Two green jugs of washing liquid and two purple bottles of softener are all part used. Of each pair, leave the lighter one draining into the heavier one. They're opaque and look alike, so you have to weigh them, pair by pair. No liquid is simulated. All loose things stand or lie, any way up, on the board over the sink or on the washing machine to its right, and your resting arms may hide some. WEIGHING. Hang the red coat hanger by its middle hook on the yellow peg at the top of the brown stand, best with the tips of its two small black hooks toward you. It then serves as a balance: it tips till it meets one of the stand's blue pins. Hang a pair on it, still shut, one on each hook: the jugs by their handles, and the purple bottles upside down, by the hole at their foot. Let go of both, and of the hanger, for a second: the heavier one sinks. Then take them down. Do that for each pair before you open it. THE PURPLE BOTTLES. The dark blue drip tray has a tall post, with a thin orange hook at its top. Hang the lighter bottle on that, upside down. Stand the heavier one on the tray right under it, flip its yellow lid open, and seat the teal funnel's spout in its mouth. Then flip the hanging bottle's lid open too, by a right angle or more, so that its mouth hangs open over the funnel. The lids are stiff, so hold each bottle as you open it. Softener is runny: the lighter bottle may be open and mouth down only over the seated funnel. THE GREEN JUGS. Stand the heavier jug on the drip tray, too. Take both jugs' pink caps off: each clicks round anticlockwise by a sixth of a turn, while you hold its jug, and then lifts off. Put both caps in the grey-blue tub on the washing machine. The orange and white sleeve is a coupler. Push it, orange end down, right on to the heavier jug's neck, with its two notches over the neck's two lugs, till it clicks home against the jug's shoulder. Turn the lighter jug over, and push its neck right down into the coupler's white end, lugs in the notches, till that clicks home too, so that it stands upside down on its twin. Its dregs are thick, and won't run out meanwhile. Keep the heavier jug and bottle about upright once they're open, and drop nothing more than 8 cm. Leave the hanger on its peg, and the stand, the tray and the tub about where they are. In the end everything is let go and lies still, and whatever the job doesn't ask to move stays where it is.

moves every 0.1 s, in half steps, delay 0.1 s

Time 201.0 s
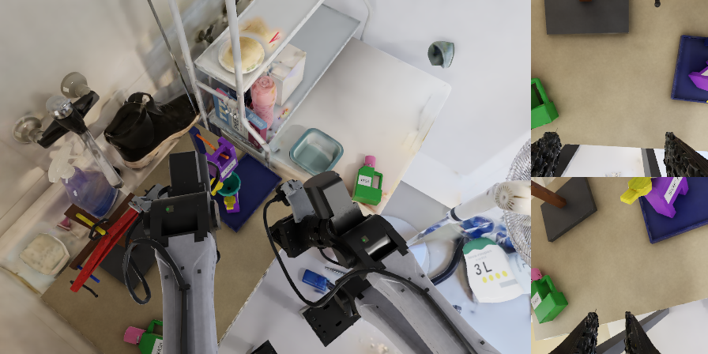C567 R507675287437576517571548551019 L463665279470595510555509583065

R518492485493502492500 L471536475515500494495
R518490485493502492500 L464546462515496494500
R517492486493502492500 L473530478514498496500
R516492488493502492500 L474530481515500497495
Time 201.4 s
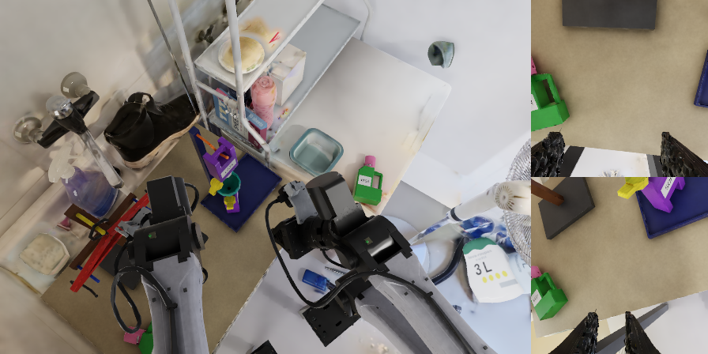C567 R509674286438577516572548550019 L458672271471595507550509586061

R517494486491502491500 L469532478517500498495
R517492486491502491500 L459544462515496497500
R516490488493502492500 L470530476514500499500
R516492488494502494500 L470530484516502500500
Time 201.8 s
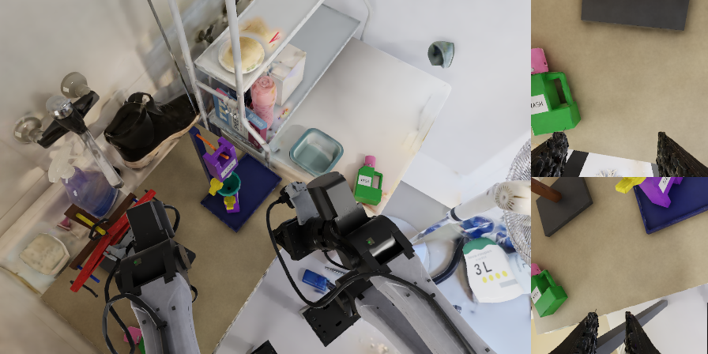C567 R509674285439578516573547549019 L453678264471596506545508589057

R516492488494502494500 L464534482518502501500
R516492488492500493500 L454544468516498500500
R512494486492500493500 L465530481515500502500
R511492488494500494500 L464530487516502504500
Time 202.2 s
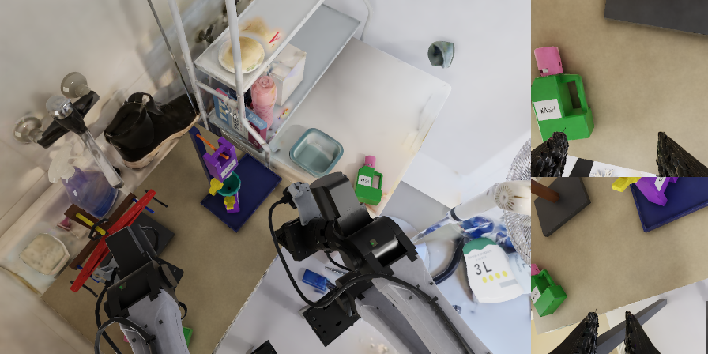C567 R511673285440578517574547547019 L446685256472596504539508592057

R509492487494498494500 L460534485516502504500
R510490485494500494500 L452546471515498502500
R509490487494500494500 L461534480514500503500
R510492490494500494500 L465540485512502502500
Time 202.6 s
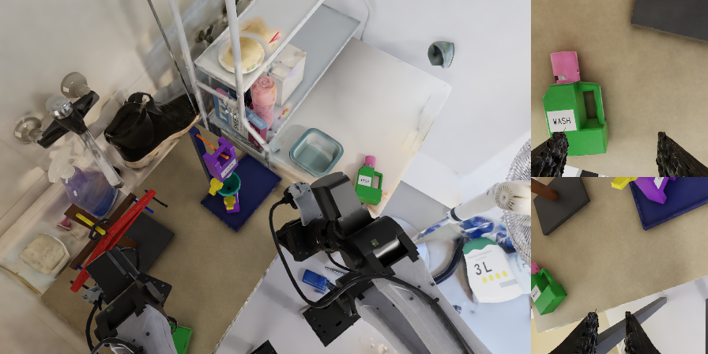C567 R511673284440579516574547547019 L441690250472596503534507594057

R509494491494500494500 L465548481512500500500
R508494490494500494500 L462560465510496499500
R508494490496500495500 L467550473512498500500
R508494490496500495500 L469548478512500502500
